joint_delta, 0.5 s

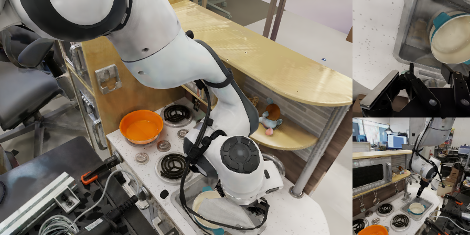R joints 15 56 -23 -108 94 159 -105, 588 -127 67, 30 7 -95, -32 95 -4, 55. Camera 211 -333 777, 43 58 -69, 81 -59 0

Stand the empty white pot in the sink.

R540376460393403481580515
